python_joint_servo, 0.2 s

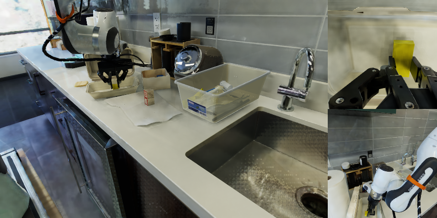R joints 7 39 26 -115 -19 165 -20, 537 392 32, 13 27 -95, -89 46 1, 27. Camera 77 -441 370, 60 65 -46, 72 -70 -5
arm.servo_j([0.128, 0.675, 0.445, -2.011, -0.339, 2.876, -0.345])
arm.gripper.move(0.027)

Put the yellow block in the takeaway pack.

arm.servo_j([0.145, 0.673, 0.427, -2.015, -0.341, 2.892, -0.322])
arm.gripper.move(0.000)
